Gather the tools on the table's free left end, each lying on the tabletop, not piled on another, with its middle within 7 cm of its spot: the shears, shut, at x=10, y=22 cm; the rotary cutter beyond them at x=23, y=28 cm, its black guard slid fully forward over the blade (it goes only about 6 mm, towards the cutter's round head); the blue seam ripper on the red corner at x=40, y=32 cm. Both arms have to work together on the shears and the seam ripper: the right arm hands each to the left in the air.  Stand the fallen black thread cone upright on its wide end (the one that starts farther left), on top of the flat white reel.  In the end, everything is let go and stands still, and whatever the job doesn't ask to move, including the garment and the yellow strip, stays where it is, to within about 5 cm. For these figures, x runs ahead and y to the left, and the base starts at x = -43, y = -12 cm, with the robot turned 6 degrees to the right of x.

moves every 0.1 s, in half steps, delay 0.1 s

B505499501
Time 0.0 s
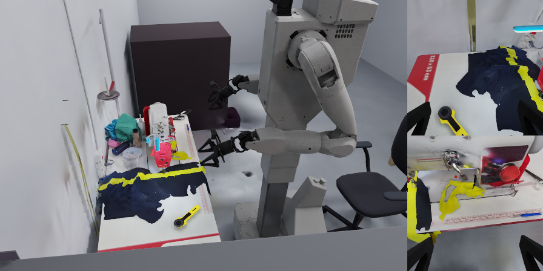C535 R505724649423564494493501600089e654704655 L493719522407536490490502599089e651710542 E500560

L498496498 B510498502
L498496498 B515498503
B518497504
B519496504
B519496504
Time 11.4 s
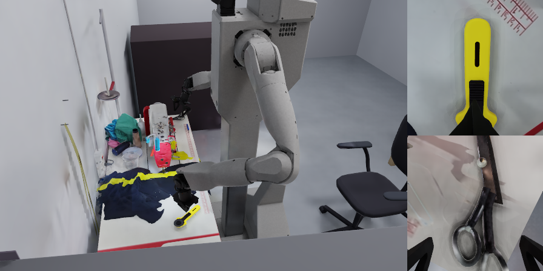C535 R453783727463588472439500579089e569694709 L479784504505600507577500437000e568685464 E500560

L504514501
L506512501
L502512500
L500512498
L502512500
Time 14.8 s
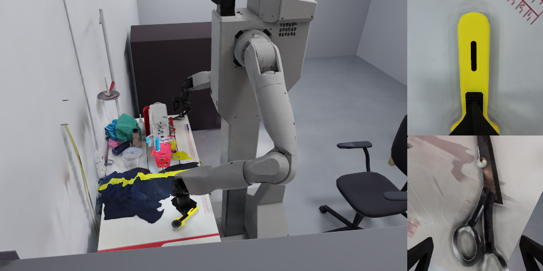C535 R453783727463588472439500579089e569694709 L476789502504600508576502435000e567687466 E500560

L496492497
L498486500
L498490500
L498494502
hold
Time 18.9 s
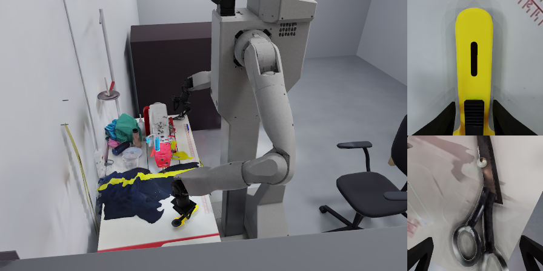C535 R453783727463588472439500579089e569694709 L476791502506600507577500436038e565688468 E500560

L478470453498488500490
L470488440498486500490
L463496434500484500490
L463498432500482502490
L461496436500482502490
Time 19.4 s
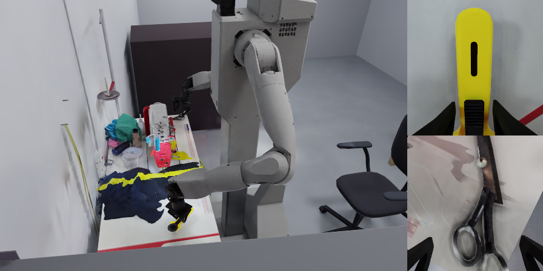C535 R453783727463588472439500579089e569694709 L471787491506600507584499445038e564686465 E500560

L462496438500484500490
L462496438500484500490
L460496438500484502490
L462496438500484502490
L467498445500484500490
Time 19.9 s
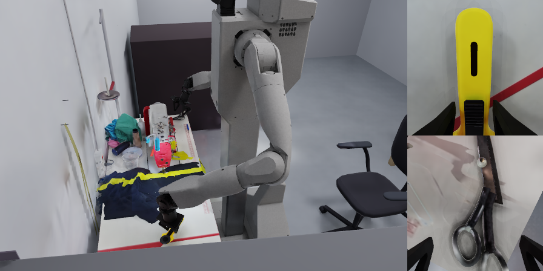C535 R453783727463588472439500579089e569694709 L462786474504600507591499459038e559686465 E500560

L474496463500490500490
L478506474500492500490
L482514476502494500490
L483516479502494500490
L489508484
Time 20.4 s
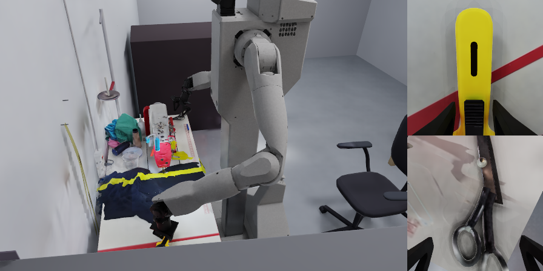C535 R453783727463588472439500579089e569694709 L458788466504600508594499465038e555688466 E500560

L491508492
L494512499
L496516501
L498516500
L498514500
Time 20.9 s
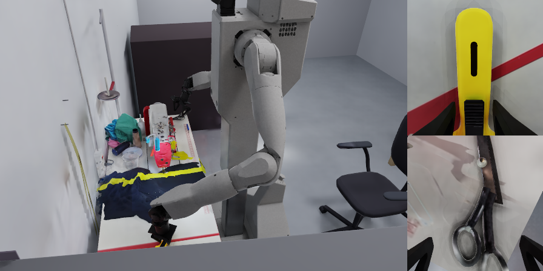C535 R453783727463588472439500579089e569694709 L456791464503600508594500467038e552689468 E500560

L498514502
L498510502
L498504502
hold
hold
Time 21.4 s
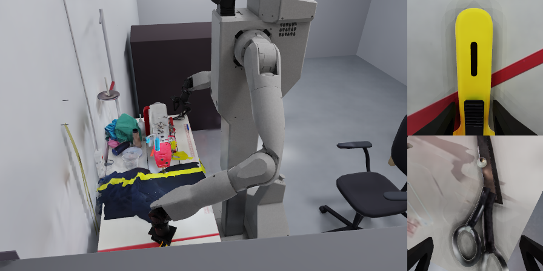C535 R453783727463588472439500579089e569694709 L456793465503600508594500467038e552690468 E500560

hold
R502506500
R504512501
R504514501
R504514501
R502514500
R502512500
R504514501
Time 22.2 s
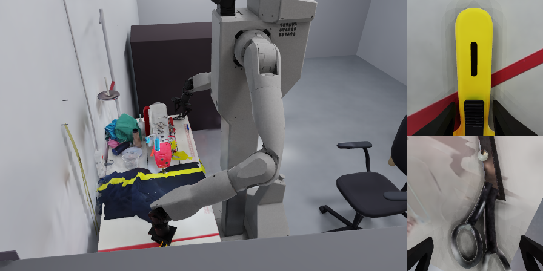C535 R454786727463588472439500579089e568695709 L456793464503600508594500467038e552690468 E500560

R504514501
R504514501
R504512499
R502512500
R502512500
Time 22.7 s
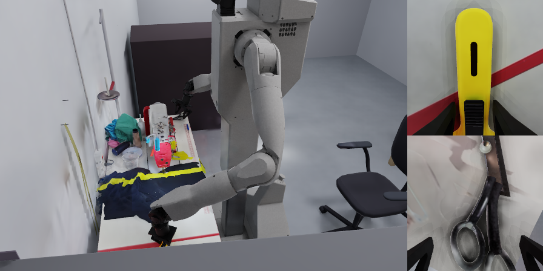C535 R455789728463588472439500579089e568695708 L456793464503600508594500467038e552690468 E500560

R502512500
R500510500
R498510500
R498510498
R498510498
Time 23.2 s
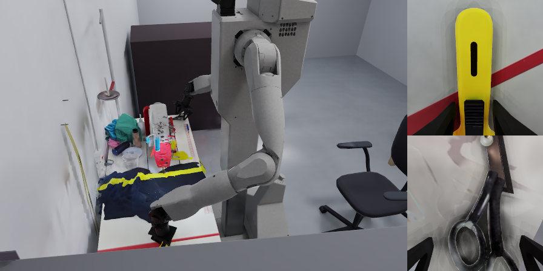C535 R456791728463589472439500579089e567696708 L456793464503600508594500467038e552690468 E500560

R500510500
R500510500
R500500500
hold
hold
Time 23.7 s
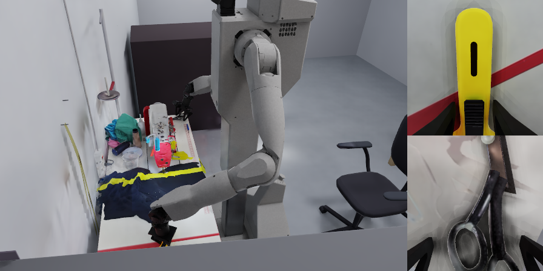C535 R456793728463588471438500579089e566697707 L456793465503600508594500467038e552690468 E500560

hold
R500500500500500500460 L500500500500498500525
R500498500500500500460 L502502500500500500525
R500498500500500500460 L502502500500500500521
R500498500500500500460
R500498500500500500460
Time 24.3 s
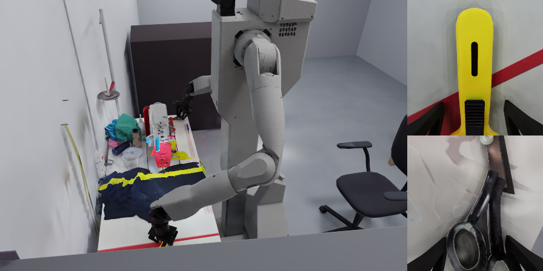C535 R455793728463588472439499579060e567697707 L456793465503600508594500467061e552690468 E500560

R500500498500500500460
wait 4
R502494502 L500492500
R503486505 L500480500
R511478508 L502464500
R514468515 L502452500
R530468524 L502448502500498500500
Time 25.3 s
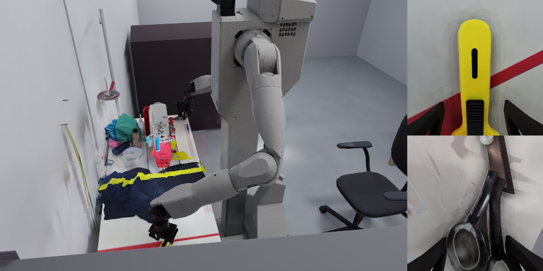C535 R459792728464589472439500579060e569695707 L457789466504600509594500466061e553689467 E500560

R544472528500498502490 L506450511502498500500
R558480531 L511462530506496499500
R564486528500496502490 L517474542506494499500
R562484527 L518482548508494499500
R563484525500496502490e543486485 L519486552508494499500
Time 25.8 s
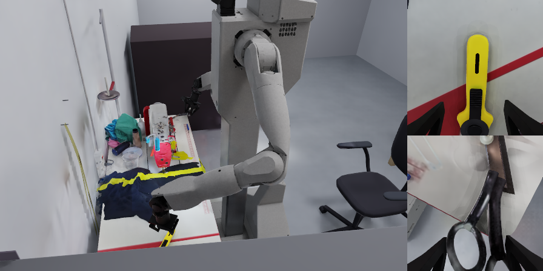C535 R472787735464589472438500578060e579690709 L458779471503599512595501470061e557685464 E500560

R562482517500490502490e540488483 L519488550508494499500
R559482509499486504490 L517486550508494499500
R554482481497474504490 L517484552509492497500
R547476476500466502490e530484493 L516484550508492499500
R527476464502460502490e516496489 L516484550508494499500
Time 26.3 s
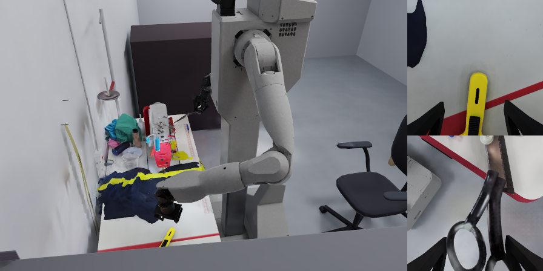C535 R491784735471589465425502566060e589685707 L462775484502598520597502477061e563685464 E500560

R503478452501462504490 L518486550508494499500
R493480436499460504490 L517486552508494499500
R494480440500458502490e497508491 L515484551508492499500
R492478444499462504490e498518479 L517484552508492499500
R483480436499468506490 L517484552508494499500
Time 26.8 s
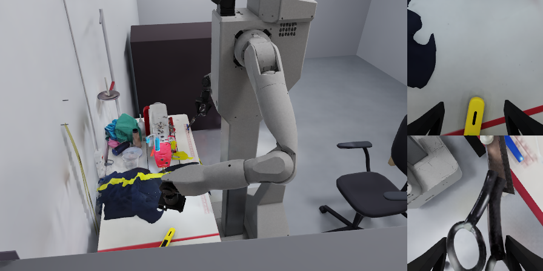C535 R494781723484589458408502540060e591684706 L465771494501597525598504483061e566685465 E500560

R482482420495470505490 L517486554510494500500
R489482425498472502490e499520473 L517486554510494500500
R485480436499480504490e501528462 L515484551508492499500
R478482431497486506490 L515484551508492499500
R480486417493488505490 L515484553510494500500
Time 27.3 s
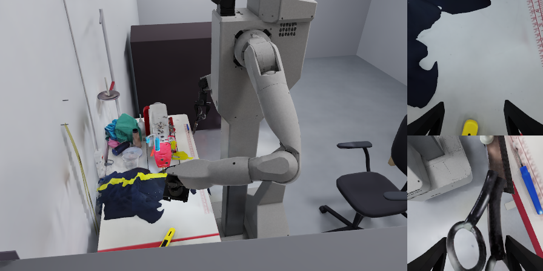C535 R493779707493589454402502519060e592688699 L468768506500595532599504489061e571686466 E500560

R485486424496490501490e501524460 L515484553510494500500
R481484434497494504490e501530449 L515484553508492499500
R477484427495496505490 L515484553508492499500
R482486420493496503490 L515484553510494500500
R485486426496494501490 L515484553510494500500
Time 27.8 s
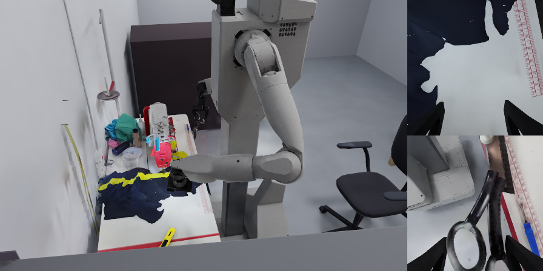C535 R492777687496587451401502511060e593692690 L471764518498592538600504495061e574688469 E500560

R482484432498494502490e498522457 L515482551508492499500
R480484429495496503490e496526453 L515482553508492499500
R478484421493498505490 L515484553510492500500
R482486420493496503490 L515484553510492500500
R484486428496494501490 L517482552510492500500
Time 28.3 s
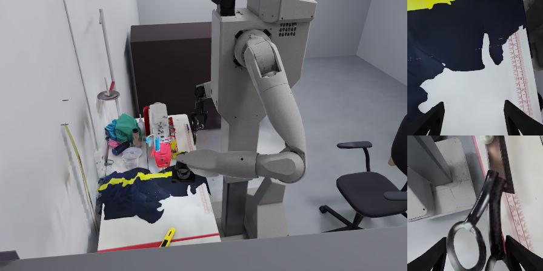C535 R490775670499585448400503507060e593696682 L475760529496589544600504502061e578690472 E500560

R482484432497494504490 L517482552508494499500
R482484428497494504490e491516468 L515482551508494499500
R483486426495496503490e492518466 L513482553510492500500
R484488420494496501490 L514484555510492500500
R483488424494494501490 L516488556510494500500
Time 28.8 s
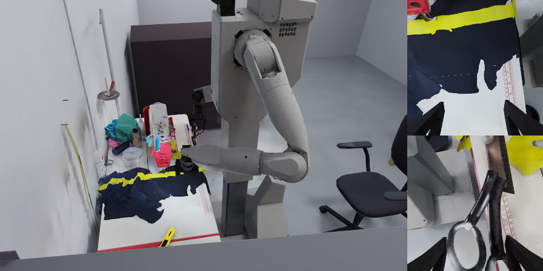C535 R489774653501584446400503502060e592699676 L478756541493586550600503509061e582692477 E500560

R482488428495494503490 L513488555508494499500
R482488428495496503490 L511488555508492499500
R485488426496496501490 L512492559510492500500
R485488422494494501490 L512494559510492500500
R483488426495494503490 L510498559511492498500
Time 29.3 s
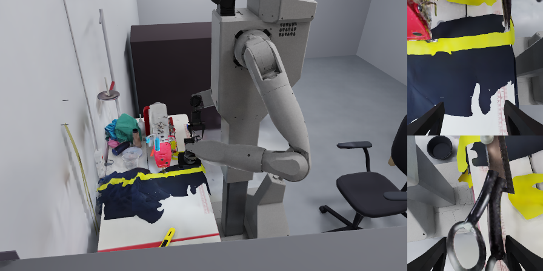C535 R488773635505583444400504497060e590702670 L479754553489583555599503516061e586696483 E500560

R482488428495496503490e483512491 L508498558511494498500
R485490424495496503490e481512491 L504500556510494500500
R485490426495494503490 L504500556508492499500
R483492436496496501490 L507502554508492499500
R484492444496496501490 L506502548508494499500
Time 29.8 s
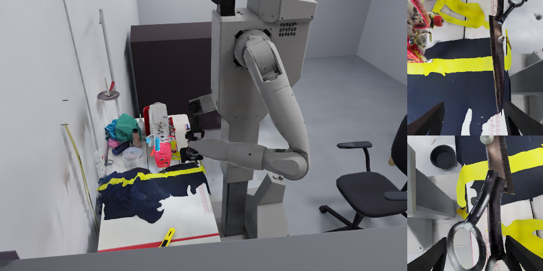C535 R486773617507581442400504492060e587704666 L480754566486578560598501522061e588700491 E500560

R488492451 L505500538506496499500
R491492470 L502500521
R492494476496500501490 L501500516502498500500
R492494476 L501502516
R492494476498498502490e487506502 L503502519504498499500
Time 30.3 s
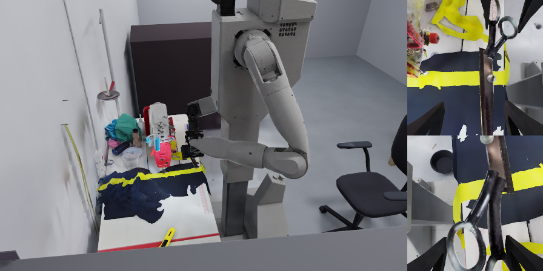C535 R485773609508581441400504491060e585706662 L481754572484576563597500525061e589703496 E500560

R492492474e487506504 L505502519
R491494480 L501502514
R490496486 L502502513502498500500
R490494486498498502490 L502502513
R491494482 L502502513
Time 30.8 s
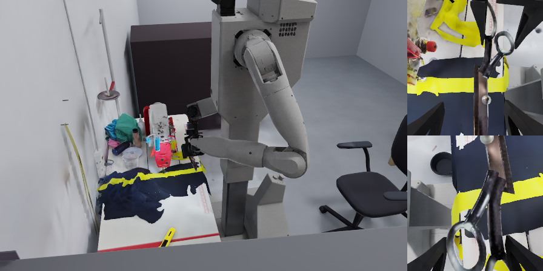C535 R485772604509580441401504490060e584707661 L481754576483575564597500526061e590704499 E500560

R493494484 L504502511502498498500
R494494491 L501502504
R495494495
R495494495
R495494495
R495494495
R496496497
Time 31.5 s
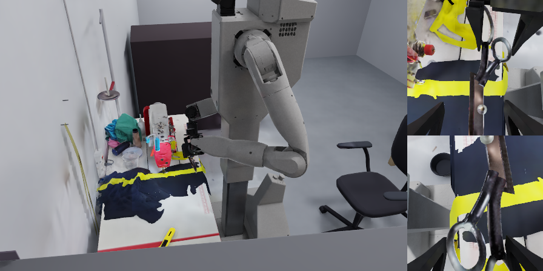C535 R484772603509580441401503489060e583708661 L481754577483574565596499526061e590704500 E500560

R498496498
hold
hold
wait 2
L500512502
L499524506
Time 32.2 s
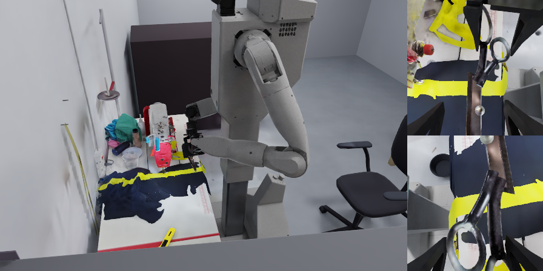C535 R484772602509580440401503489060e583708661 L481755577483574565596499527061e590704500 E500560

L497538508
L496542511
L494532509
L493524507
L493520505
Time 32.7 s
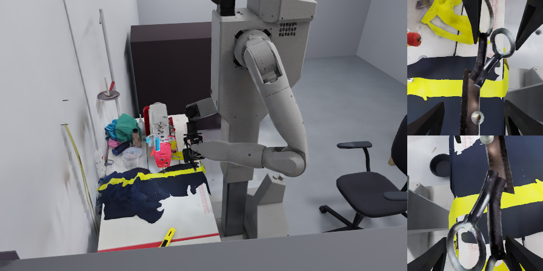C535 R484772602509580440401503489060e583708661 L482763579484575565596498527061e590705503 E500560

L493520505
L495518503
L493514505
L495510505
L495510505
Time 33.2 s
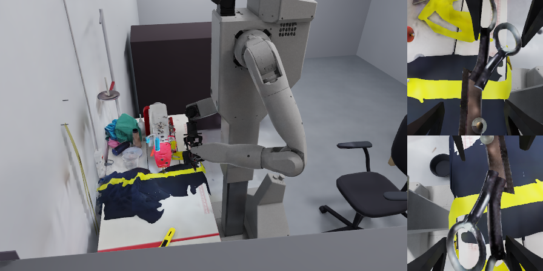C535 R484772602509580440401503489060e583708661 L481768580483574565596498527061e589706505 E500560

L493512503
L493512503
L495504503
L496498501
L496496501
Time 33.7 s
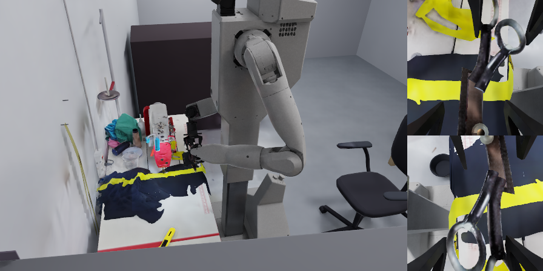C535 R484772602509580440401503489060e583708661 L481770581483574565596498527061e589707505 E500560

L496498501
L496498499
L496498499
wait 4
L500500500500500500460
L500500500500500500460
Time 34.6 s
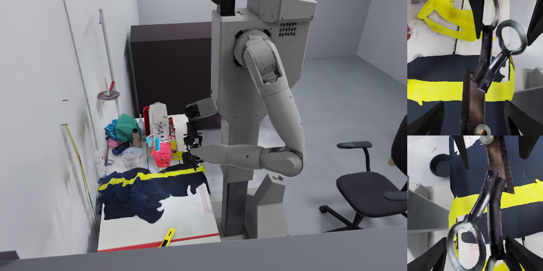C535 R484772602509580440401503489060e583708661 L481770581483574565596498527054e588707505 E500560

L500502500500500500460
L500502500500500500473
L500500502500500500479
L500500500500500500479
R500502500500500500527 L500500500500500500479
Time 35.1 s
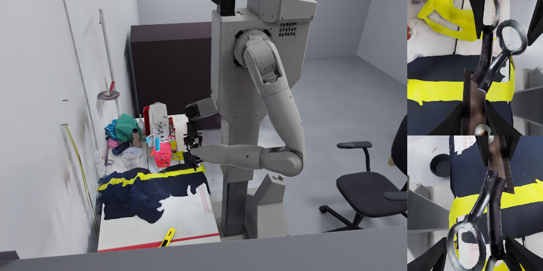C535 R484772602509580440401503489060e583708661 L481770581483574565596499527022e588707505 E500560

R500502502500500500527 L500502500
R500502502500500500524
R501506504502500500506 L499494506
R500494510 L497490508
R500478514 L497492506
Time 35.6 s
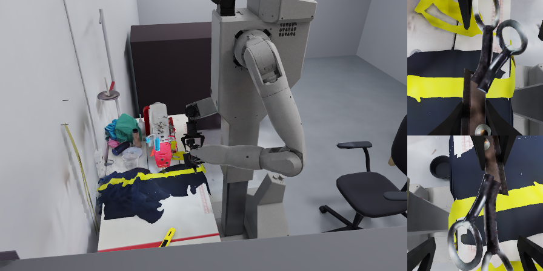C535 R484771602508579439401502489085e583708661 L481772580483575563596498527022e588707505 E500560

R498454522 L497496504
R497442530502498498500
R494436533507494497500e480502557 L501498494
R488436530509490496500e460506576 L503498484
R482436533513484494500 L510500469
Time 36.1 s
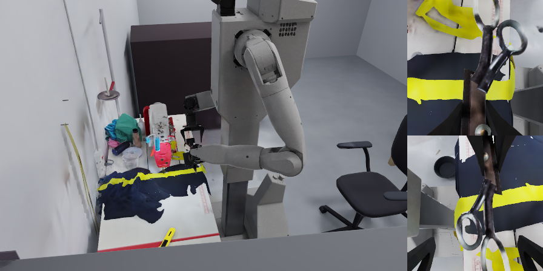C535 R484758606512580441401505487085e581707666 L481771580483575564596498527022e589707505 E500560

R472434530516480493500 L514502458
R469434525516480493500e389512596 L515506450
R468434523516480493500e374504612 L515508452
R471432537520476489500e349488642 L512504455
R468424543523472488500e317468658 L510504455502502498490
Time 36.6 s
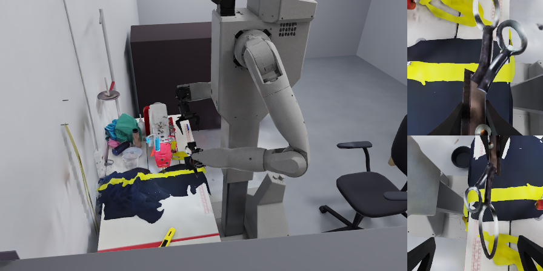C535 R480744610526583451405514474085e562710683 L483771571483575564596499527022e591704500 E500560

R454414541523472488500e278442672 L508504453
R450408542525472486500e249414679 L505506450502502500490
R437408548527474483500e225388672 L507510448
R423404553530474479500e209364661 L509510451
R405406556532478477500e204348642 L509510451500502498490
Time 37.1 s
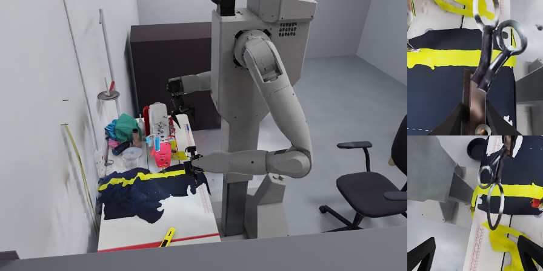C535 R475733612536585461410521462085e537705702 L483770562483572567597499526022e592701495 E500560

R392406558533482475500e202332623 L507508450
R400420559532488477500e239336610 L506508467
R384420560533492475500e241330594 L504508466500500500490
R394430560530496479500e273336585 L506506479
R376432559531500477500e279338568 L506506468502500498490
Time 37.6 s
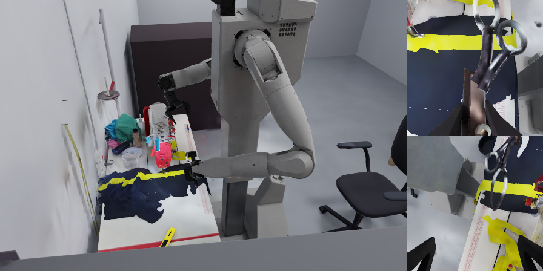C535 R469726612544584469415528455085e513696712 L483771553483572568597499525022e592698490 E500560

R388440557528502479500e306344563 L506506477
R370440554528506479500e311352545 L504508466
R355440551527508476500e312348531 L506508456500502498490
R368446547524510480500e334358529 L504506464
R354446545524512478500e337362516 L505508460
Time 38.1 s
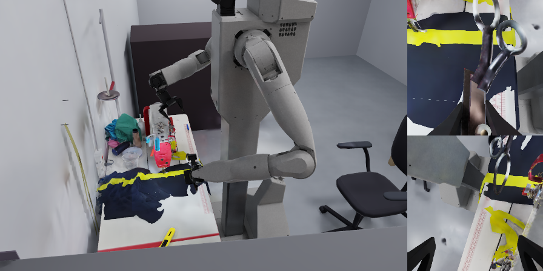C535 R461722615552582476419538455085e495685716 L484771548484570570597498524022e593697488 E500560

R371452542522512482500e357370515 L505506474
R357450537520512481500e359372503 L504506468502500500490
R345448535520514479500e355368494 L505506460
R363454530517514483500e373376496 L504508466
R355452529517514483500e371376485 L507508463
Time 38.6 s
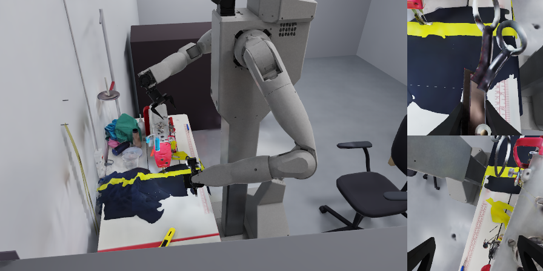C535 R451719617558579481422547458085e480675716 L483771541484569571597499524022e592695486 E500560

R345450527518514481500e366368476 L507506459502502498490
R362456524515512484500e382376479 L504504466
R352454522515514484500e382376469 L505508462
R342454521515514484500e378370458 L502506456
R361458518512512488500e393380463 L502504464
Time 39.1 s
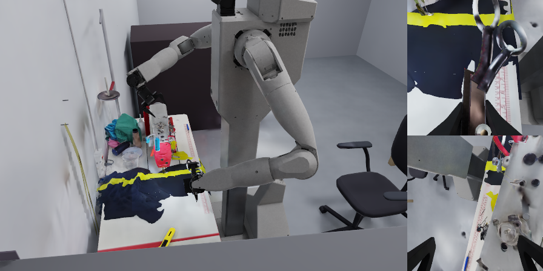C535 R439716619563575483425555464085e468664714 L484772535485568572597498523022e592693483 E500560

R353456514512514488500e393382452 L505506462500500500490
R346464511514518490500e398394443 L505506458502502500490
R336474509515522495500e403404438 L503508448
R360478508513520498500e420414447 L504508464
R367494503513526506500e435432454 L503504462500500498490
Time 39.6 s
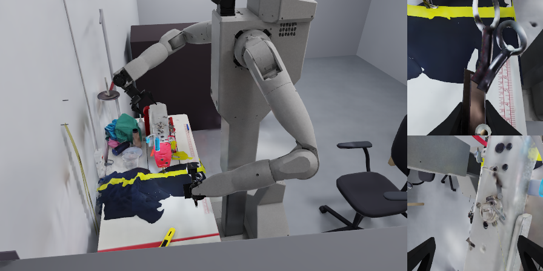C535 R424715620568572483427562472085e457653709 L484772527485567573598499522022e592691480 E500560

R376512498514530515500e452452461 L503502458
R396534494514532525500e476478477 L503504448502500498490
R433546488509530528500 L500504443502500500490
R474560487508526524500 L500504443
R487574496508526524500 L500504445500502500490
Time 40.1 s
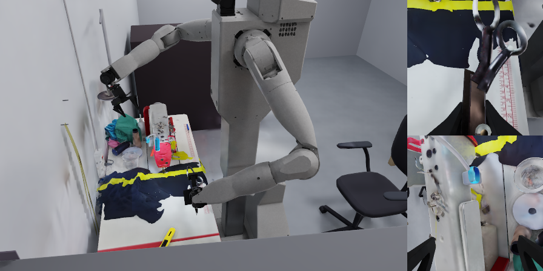C535 R400722617545586475411546499085e450648704 L485773517485565575598498521022e590689477 E500560

R488574500508526524500 L499504447
R486568498506528523500 L498502445500500500490
R485568495508528524500 L496502442502498500490
R487568494508526524500 L500504445
R491572494508526524500e528546501 L500508445500500500490
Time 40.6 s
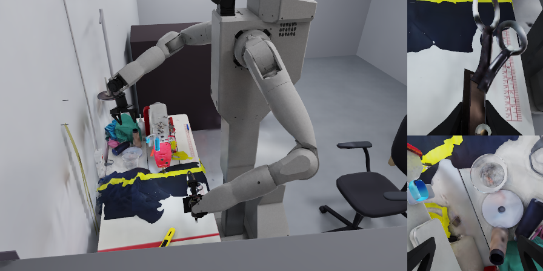C535 R393738617516595474405522524085e456658705 L485773506486563576598498520022e588688475 E500560

R493574495506526521500e529550497 L498508445
R489570492506524521500 L498510445500500500490
R486570487506526523500 L496512444
R488572490506524521500 L495516448
R481570495506522521500 L495520450500500500490
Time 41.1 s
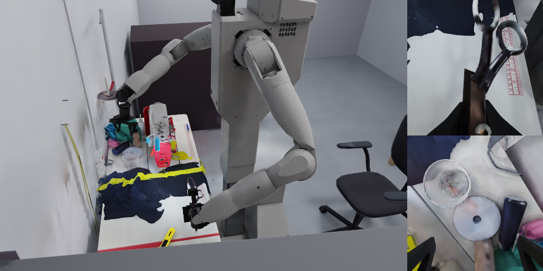C535 R387752616490597478410501544085e461667704 L486776497487562577598498518022e585688473 E500560

R477572502505520519500 L496524455
R481576513504516513500e508532477 L498526457
R473570524503510507500e493510481 L497528459
R460556529503506505500 L497532461
R439530532501506508500 L496530465
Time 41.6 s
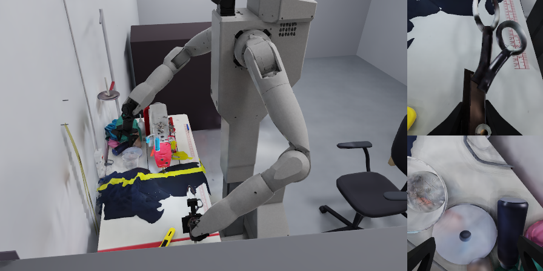C535 R383770618477596485417489555085e465676699 L485782488487562577598499518022e580690473 E500560

R451524526 L497526469
R469526523 L499520473
R485518514e483488491 L500512480
R486514510e483486491 L499510482
R478506510 L501512482
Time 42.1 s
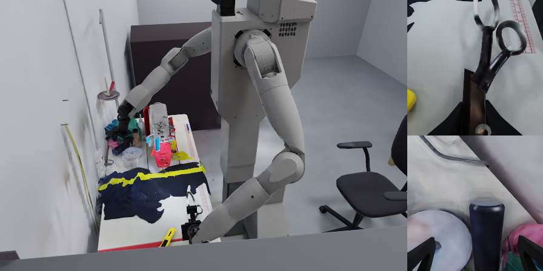C535 R375776624474596486418486556085e462675696 L485786483487562578598499518022e576692474 E500560

R472502509 L501514482
R482508511 L503512484
R488510508 L502508486
R491512506 L503508484
R491512506 L503508484
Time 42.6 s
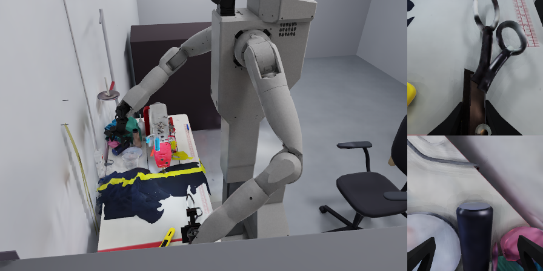C535 R371777626473595485419486557085e460674694 L484788482487562578598499518022e574693475 E500560

R490512508e487492492 L501508484
R491508506e487490494 L502506486
R489498502 L502504488
R488492498 L504504491
R494494497 L504504491
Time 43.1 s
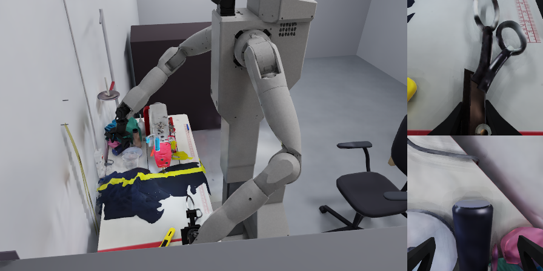C535 R370780628474595486418486556085e459673693 L484789481487562578598499518022e573694475 E500560

L504502491
L504502491
L503502492
L501502496
hold
hold
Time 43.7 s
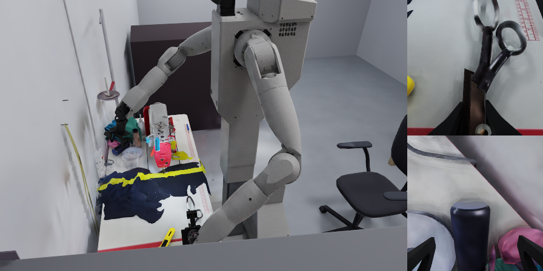C535 R370780628473595486418486556085e458673693 L485790480487562577598498518022e573694475 E500560

L500506498
L500510500
L500512502
L499512506
L499512506
L500512502
